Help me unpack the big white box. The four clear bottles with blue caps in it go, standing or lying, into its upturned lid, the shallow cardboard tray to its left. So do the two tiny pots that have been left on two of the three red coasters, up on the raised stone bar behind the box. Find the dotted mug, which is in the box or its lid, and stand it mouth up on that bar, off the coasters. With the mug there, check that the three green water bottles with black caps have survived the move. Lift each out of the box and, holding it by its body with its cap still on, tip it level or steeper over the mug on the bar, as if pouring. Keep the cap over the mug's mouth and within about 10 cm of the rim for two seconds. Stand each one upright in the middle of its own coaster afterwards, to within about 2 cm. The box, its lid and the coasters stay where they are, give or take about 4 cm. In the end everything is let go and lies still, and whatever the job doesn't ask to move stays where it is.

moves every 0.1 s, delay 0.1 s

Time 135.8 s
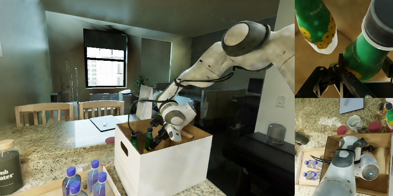C511 R501612445441577523537500593062e579479375

hold
hold
R500496500
R500492499
R500479496503498500490
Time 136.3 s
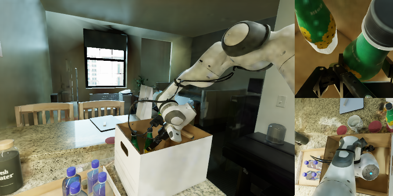C511 R501612445441577523536500593062e579478374

R500466493506496500490
R500446488511492499490
R500429483516489498490
R500414475521485498490
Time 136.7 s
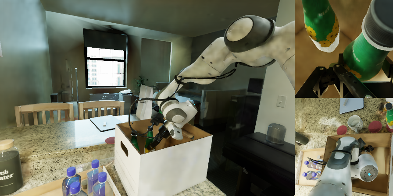C511 R501607444441577524532495595062e579474370

R501406468525482497490
R504403463528480496490
R506403460530479496490
R507406460531478496490
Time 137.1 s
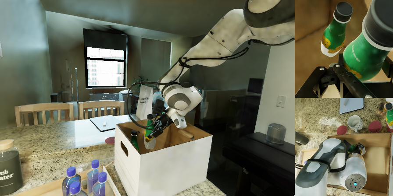C511 R500584437439573530514472595062e581459354

R507408461531478495490
R502417471532478495490
R497425481532478495490
R488440501533478495490
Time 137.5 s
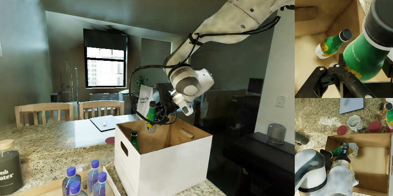C511 R501560428435567536491446584062e583448330

R480453517533477495490
R471469538533477495490
R462480555533477496490
R456486571533477497490
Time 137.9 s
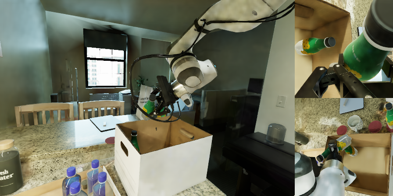C511 R496547428430559539469425558062e584446323

R453491580533478497490
R451495585533478497490
R449496585533478497490
R447495584534478496490
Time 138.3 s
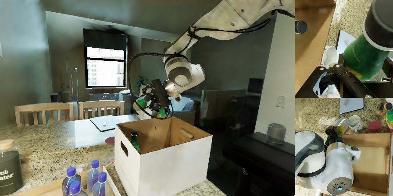C511 R485544445423551538455414523062e582451339

R447494583534478496490
R446494582535478496490
R447495581535478497490
R447502576535478497490e477567563
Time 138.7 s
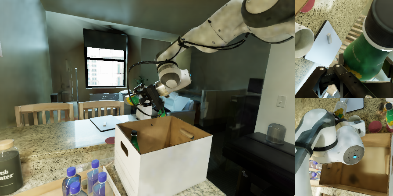C511 R473544463417545532449416484062e577462357

R447510571535478498490
R447521564534479498490
R447529559534479499490
R452536551531482500490
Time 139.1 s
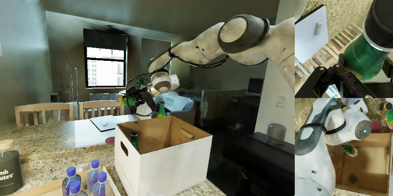C511 R461548475413542524451427451062e572476370

R457538545528485501490
R467533539522489503490
R475525535518492504490
R485512531513496505490
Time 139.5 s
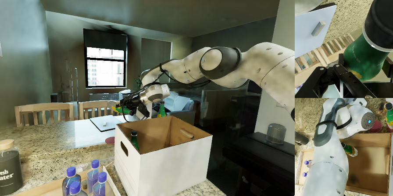C511 R448565482410541516462445426062e563497379

R492503528510499505490
R497494525508501505490
R499488522507501505490
R500486520506501505490
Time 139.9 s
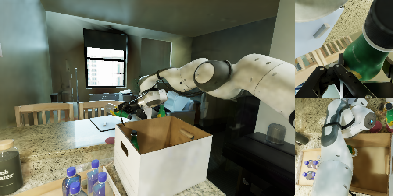C511 R445570485410540515464449422062e560507380

R500487518505502504490
R501488517504502504490
R501490517504502504490
R501490516504502504490
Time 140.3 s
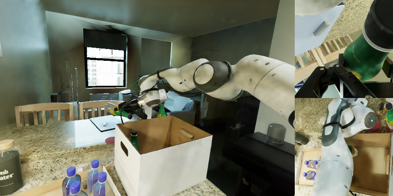C511 R445570486409539516465450421062e560508380

R500490514503501504490
R499489510502501503490
R499490506501501503490
R498492502
